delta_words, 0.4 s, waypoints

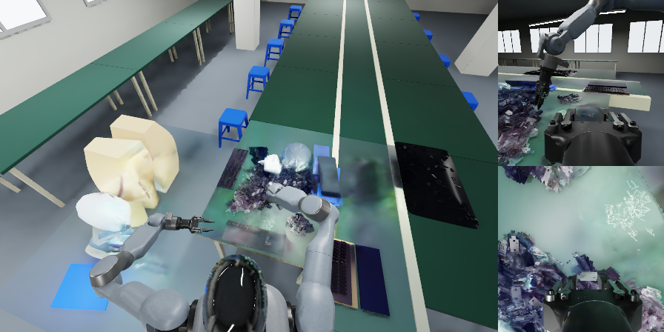R 105 1239 704, -7 95 31, -80 13 -58, 36. L -222 1100 487, 99 17 0, -1 1 -100, 43. Camera 1284, -1 77 64, 100 2 0

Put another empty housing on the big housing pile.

R right 4 down 9 away 5 tipright 1 close 7 L up 1 tipaway 0 close 1
